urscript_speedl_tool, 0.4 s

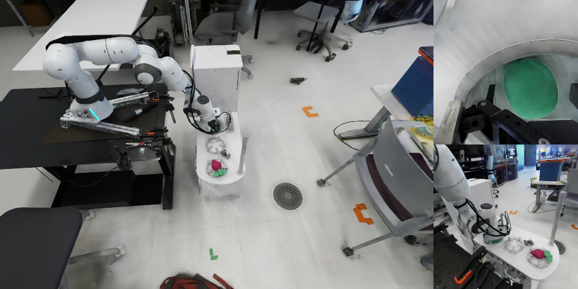R -48 1168 1003, 11 98 17, -84 0 54, 88. Camera 1137, -1 80 60, 100 1 0

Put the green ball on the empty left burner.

speedl(in_tool([-0.001, 0.000, 0.000, 0.00, 0.00, 0.00]), a=5)
rq_move(11)
